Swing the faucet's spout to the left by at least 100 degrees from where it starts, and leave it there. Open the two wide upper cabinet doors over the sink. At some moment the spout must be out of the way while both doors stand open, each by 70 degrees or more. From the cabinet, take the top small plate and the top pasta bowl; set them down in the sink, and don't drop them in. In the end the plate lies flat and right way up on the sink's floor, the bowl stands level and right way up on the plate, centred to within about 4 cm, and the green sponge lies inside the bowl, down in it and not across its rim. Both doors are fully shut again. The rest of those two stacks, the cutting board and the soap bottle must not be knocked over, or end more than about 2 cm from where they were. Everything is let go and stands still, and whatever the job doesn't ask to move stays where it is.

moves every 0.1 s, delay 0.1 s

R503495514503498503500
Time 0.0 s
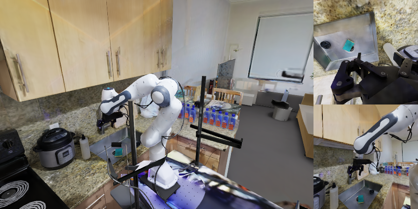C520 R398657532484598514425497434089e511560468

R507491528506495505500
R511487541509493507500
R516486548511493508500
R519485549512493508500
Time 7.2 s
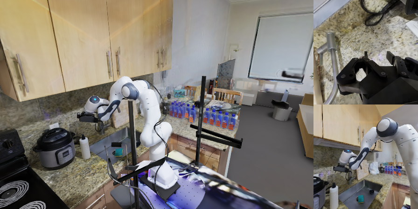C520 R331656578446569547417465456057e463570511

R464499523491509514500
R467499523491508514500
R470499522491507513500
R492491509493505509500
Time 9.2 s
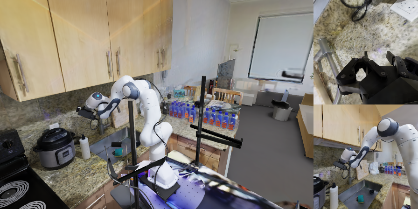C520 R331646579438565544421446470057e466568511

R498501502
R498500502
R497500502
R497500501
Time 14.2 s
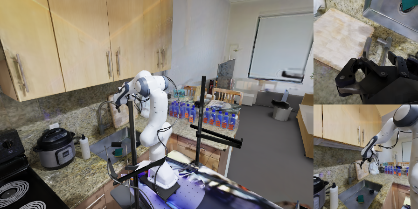C520 R406640619461575554464541416064e491558496

R508496512503496497500
R507496512503497498500
R507497512502497498500
R505497510502498498500
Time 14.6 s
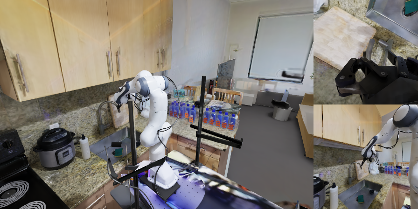C520 R408640622461575554468544416064e491558496

R504496508
R502496506
R502496505
R503496504
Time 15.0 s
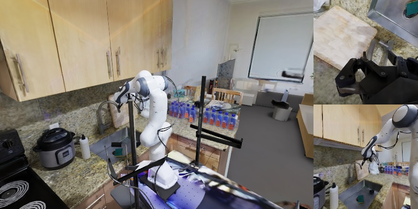C520 R408640623461575554470545416064e491558497

R503497504
R503497503
R502498502
hold
hold
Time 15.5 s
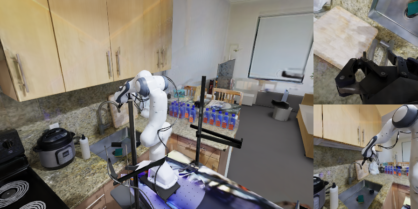C520 R409639624461574554470546416064e491558497

hold
hold
R494512507500500501493
R489524514499501501493
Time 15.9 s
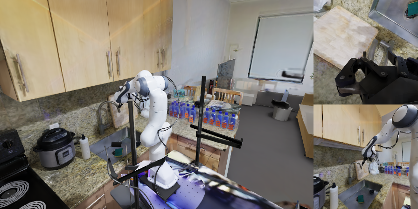C520 R409639624461574554471546416063e491559498

R484533521500501501494
R479538528
R477539533
R481530529
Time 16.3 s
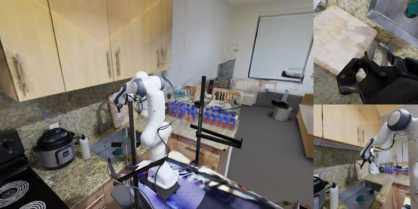C520 R405648627461576553471544415057e485560503

R481529521502502502500
R482529513501503503500
R487521493499505505500
R492515476498506506500
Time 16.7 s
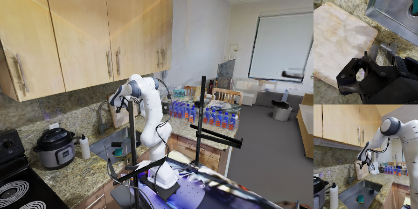C520 R400657632461575553469543415057e476564509

R494508467497506506500
R492505454495507508500
R491502444494508509500
R490500438493508510500
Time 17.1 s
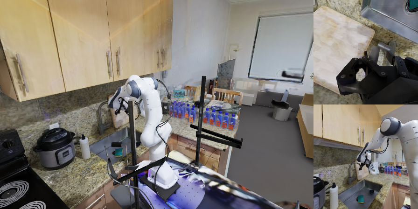C520 R398660627461575553462539416057e475564508

R487498436493509510500
R486496437493509510500
R484496439493509510500
R482496442493510511500
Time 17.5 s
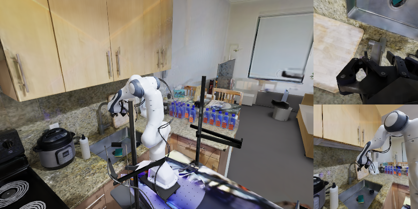C520 R393661610459576550452529417057e480561502

R480495446492511512500
R480495451492512512500
R477494456492512512500
R475495459492512512500
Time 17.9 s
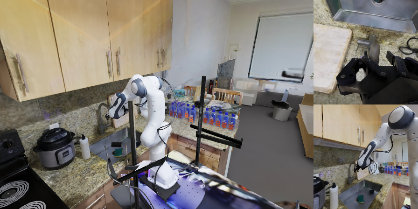C520 R385660597457577548443519420057e483560499

R473495461492512512500
R469495465491512512500
R464494469491512513500
R461494474490512512500
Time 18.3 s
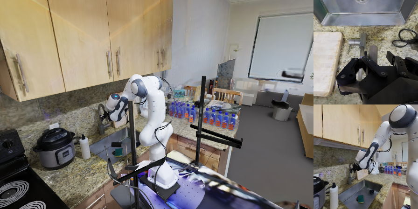C520 R376660586455576546434506425057e483560498

R457496479490512512500
R453498483489512511500
R451499486489512511500
R448500490489511510500
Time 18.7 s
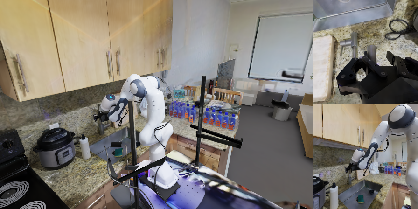C520 R364658579451575545425491434057e479561500

R445500492488511510500
R451501495490509509500
R453501498490509509500
R454501500490508509500
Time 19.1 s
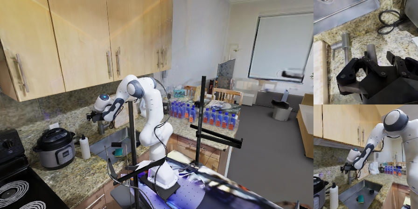C520 R351657577449575542421479443057e474563505

R458501501490508508500
R461501501491507507500
R482490494493505505500
R502479486495504504500
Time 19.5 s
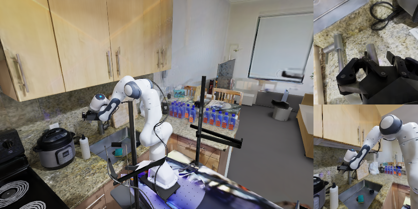C520 R342657579448575541419472449057e469566508

R519468480496502503500
R531461475
R531470476
R528483480
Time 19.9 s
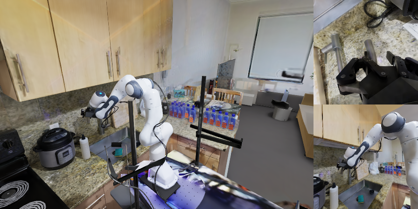C520 R343649577445574539419466451057e472564505

R522495486
R516502491
R512504494
R510503494
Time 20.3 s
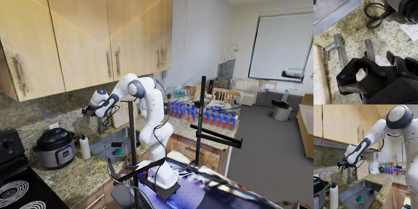C520 R347646574446574539419467451057e476562500

R508500494
R505498495
R503497497
R501498499
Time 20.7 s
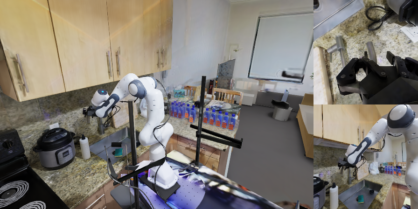C520 R349647572447575539419467452057e477561499

hold
R498500501
R497500501
R497500501
R497500501
R497500501
R497500501
R497501501
R498501501
R498501501
R498501501
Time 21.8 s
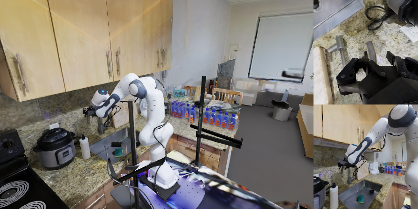C520 R349646572446575539419467452057e478561498

R498501501
R498501501
R498500501
R499499501
R499499501
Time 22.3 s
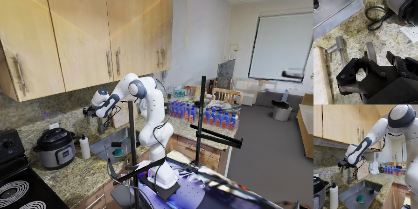C520 R349647572446575539419467452057e478561498

hold
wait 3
R513493504501499499492
R525485508502497498492
R538479511502496498494
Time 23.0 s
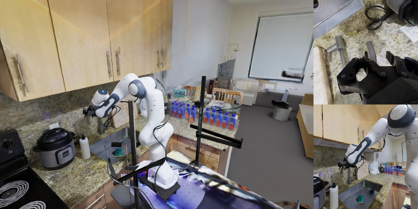C520 R349646573446575539419467451052e478561498

R537481506502497498500
R548473500504497497491
R556465495504496496491
R563454492505495496493
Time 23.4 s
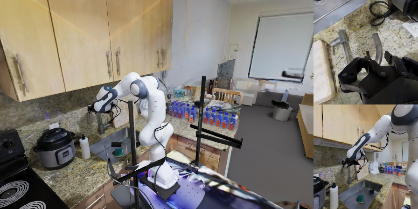C520 R357639579444573539421468447043e482559493

R567445489505494496500
R566441484505495497500
R563441480505495497500
R559441477505495498500
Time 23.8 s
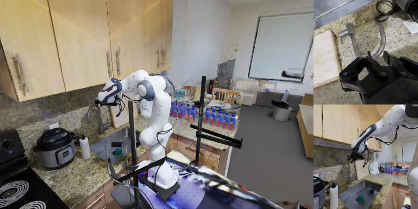C520 R372622581444572542423474442040e495558481

R556442476505495498500
R554442476506496499500
R551442476506496499500
R549441477507496498500
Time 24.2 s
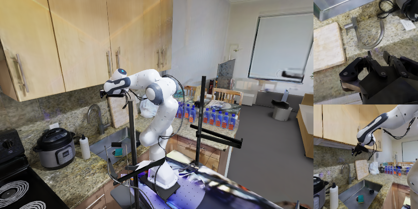C520 R386602578443569545425479437040e508560469

R547440480507497498500
R543437484508497498500
R539435487508498498500
R535433490509499497500
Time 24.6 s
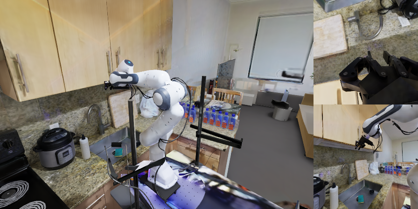C520 R398582574440564548428483433040e518564460

R531432493509499497500
R527430496510500497500
R523429499510501498500
R518428502511502498500
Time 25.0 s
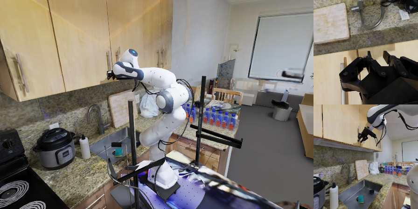C520 R406560572439558554429490430040e522566456

R513428503511502497500
R509451504507502497500
R504474504504502496500
R501493505501501496500
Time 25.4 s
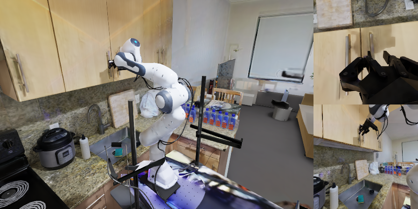C520 R410540571439551560428497430040e521566456

R500502505500501496500
R502503504499501497500
R503503503499502497500
R503501501
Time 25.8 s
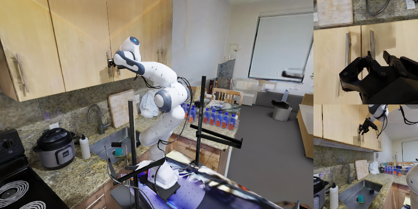C520 R410539572440552561428499430040e519565457

R502501500
hold
hold
hold
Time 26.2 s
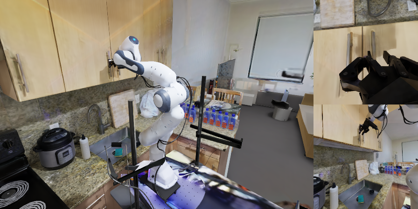C520 R410539573442553561428500431040e519565457

hold
R495505505500500501491
R491510510500500501491
R487514514500500501494
R484515518
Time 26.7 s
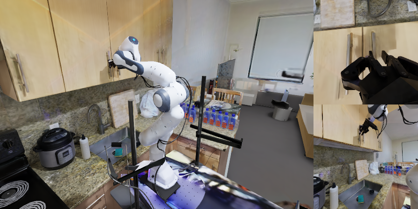C520 R409540574442554561428500431031e518565458

R482516519
R481517518
R486512512502500502469
R491507506502500502469
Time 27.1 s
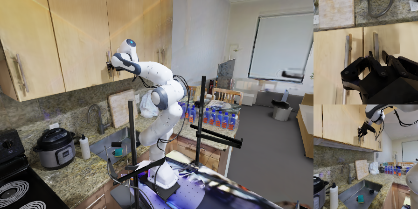C520 R404545580443555561427500431029e515563461

R496502502502500502471
R499500499502500502481
R500500499502500502488
R500500499502500502488
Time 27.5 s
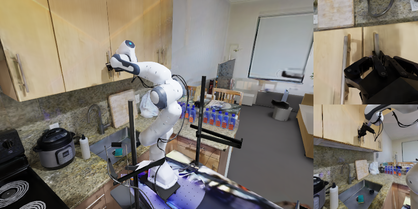C520 R403546580442555561427500431013e514562462

R500500499502500502488
hold
hold
hold
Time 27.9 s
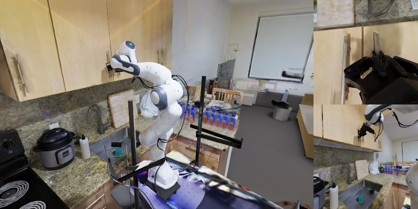C520 R403546580442553562427500431013e515563462

hold
R509500490
R517500482500498501490
R525500472
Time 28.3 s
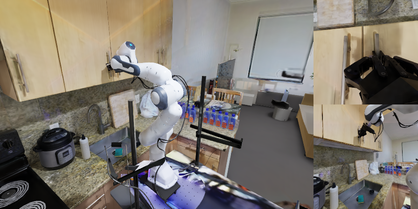C520 R403546580442552562427500431013e516563461

R531500465501496501490
R535500458501495502490
R536500454501495501490
R531500458501494501490
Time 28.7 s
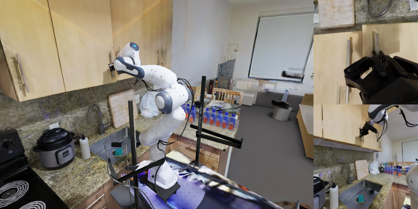C520 R411546573440550562428499431013e522567455

R529500456501494500490
R527500454501493500490
R526500453501493500490
R525500450501493501490
